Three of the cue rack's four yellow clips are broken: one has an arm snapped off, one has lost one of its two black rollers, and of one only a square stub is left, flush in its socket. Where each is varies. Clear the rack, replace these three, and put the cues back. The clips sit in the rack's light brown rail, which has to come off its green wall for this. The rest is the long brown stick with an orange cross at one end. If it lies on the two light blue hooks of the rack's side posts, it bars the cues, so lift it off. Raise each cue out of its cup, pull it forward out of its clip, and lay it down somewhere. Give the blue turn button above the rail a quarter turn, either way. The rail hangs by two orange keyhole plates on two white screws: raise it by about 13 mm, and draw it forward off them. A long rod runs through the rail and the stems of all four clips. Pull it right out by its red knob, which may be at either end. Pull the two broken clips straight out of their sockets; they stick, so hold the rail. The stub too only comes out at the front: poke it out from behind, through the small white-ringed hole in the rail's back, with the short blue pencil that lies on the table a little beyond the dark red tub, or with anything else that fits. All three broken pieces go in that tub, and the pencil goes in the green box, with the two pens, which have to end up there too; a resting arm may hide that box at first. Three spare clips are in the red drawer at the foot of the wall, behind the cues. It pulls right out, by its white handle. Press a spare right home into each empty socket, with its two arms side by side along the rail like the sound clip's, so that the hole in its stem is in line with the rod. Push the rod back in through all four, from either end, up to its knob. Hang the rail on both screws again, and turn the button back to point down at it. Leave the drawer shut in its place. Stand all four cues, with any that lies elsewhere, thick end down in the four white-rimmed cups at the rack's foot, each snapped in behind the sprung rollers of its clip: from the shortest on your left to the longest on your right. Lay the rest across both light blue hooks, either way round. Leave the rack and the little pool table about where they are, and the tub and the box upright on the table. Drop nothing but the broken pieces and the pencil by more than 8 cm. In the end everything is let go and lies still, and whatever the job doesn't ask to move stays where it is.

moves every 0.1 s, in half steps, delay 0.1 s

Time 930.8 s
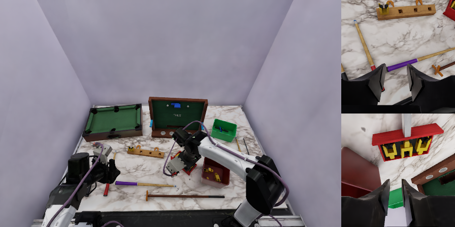C547 R530689347496599515433486573026 L437679329535562570593483469041

R498522499505482483500 L434438514505494510500
R501518498505486486500 L450444517509496508500
R496522502505490491500 L446444519509494511500
R493526508504494495500 L442442521508490512500
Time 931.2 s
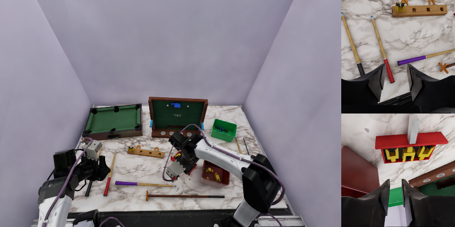C547 R529691346500599515427490567026 L427675329528566569596485475041

R489532506504496498500 L422434525508482515500
R489528506 L431440527508484515500
R492532503 L429444523505484515500
R493534502503498500500 L423444521504482517500
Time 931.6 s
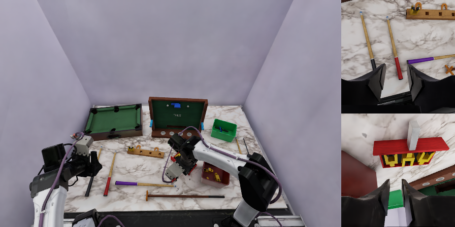C547 R528695346500599515426490566026 L418670331520569570598488484041

R494540500 L412440521503478518500
R496534502500500500500 L422444519505480518500
R498522499 L436450518505484515500
R500512497500500497500 L446454516505488515500
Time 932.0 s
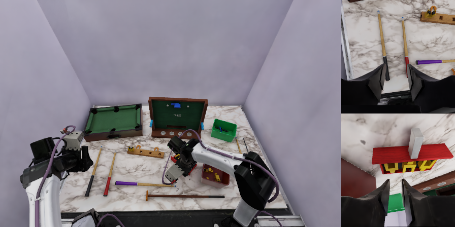C547 R528700346500599515426490566026 L408667333510572568599491494041

R505508494 L444450518508488515500
R505506494 L446452519508488515500
R507506492498500496500 L454456516508490512500
R508506491 L460458515508492512500
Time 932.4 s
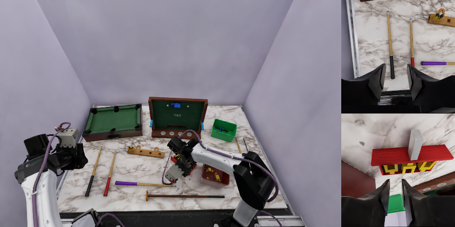C547 R528700346500599515426490566026 L403664334505574567600494499041

R508506491497500495500 L463458515509492511500
R509506489497500495500 L463458515509492511500
R509506489497500495500 L463458515509492511500
R509506489497500495500 L466458515509492514500
